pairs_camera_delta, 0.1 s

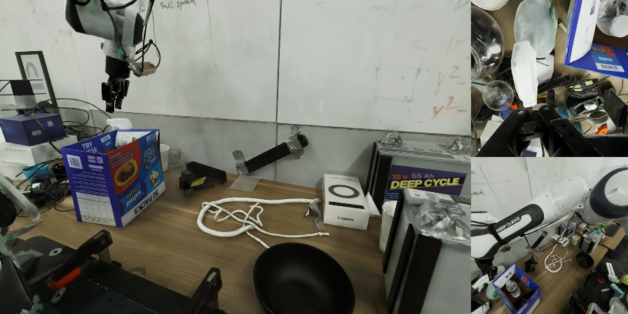R -424 -171 812, -30 87 40, -2 41 -91, 52. Camera 416, -3 -94 -34

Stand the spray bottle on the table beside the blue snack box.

position x=+0 y=-14 z=+30 rotation rx=+1.0 ry=+1.3 rz=-6.5 grip=+1
